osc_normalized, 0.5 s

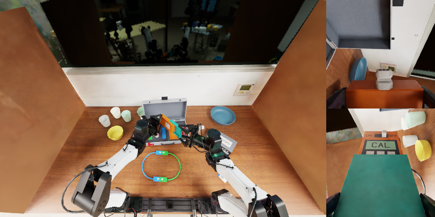R 310 -57 270, 56 83 -9, -21 4 -98, 71. L 404 53 254, 83 -52 -21, 22 -5 98, 64. Camera -75 20 878, 68 2 -74, 1 -100 -2

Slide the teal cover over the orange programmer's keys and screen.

[0.113, 0.097, -0.020, 0.000, 0.000, 0.000, 0.36, -0.055, -0.054, 0.016, 0.004, 0.007, -0.023, 0.52]
